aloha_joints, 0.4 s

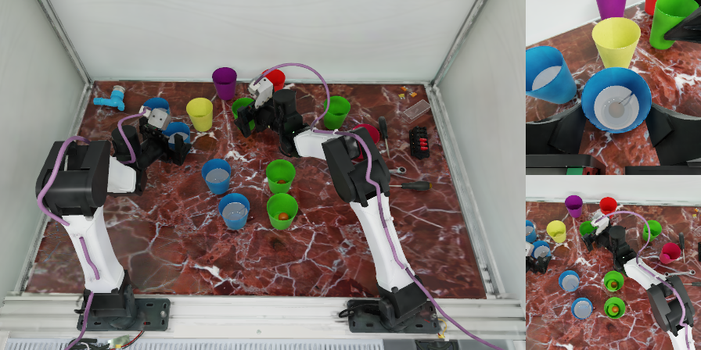R joints 27 143 97 31 -18 -5, 568 41 58, 68 69 -25, -71 70 0, 80. L joints 1 116 44 55 30 9, 472 238 55, 84 -48 -25, -50 -87 0, 79. Camera -170 -6 923, 52 0 -86, 1 -100 1
[0.022, 2.017, 0.760, 0.962, 0.524, 0.159, 0.87, 0.479, 2.490, 1.690, 0.541, -0.309, -0.084, 0.89]

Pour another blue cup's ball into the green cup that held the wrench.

[0.018, 2.018, 0.766, 0.947, 0.523, 0.158, 0.75, 0.482, 2.499, 1.691, 0.526, -0.307, -0.079, 0.76]
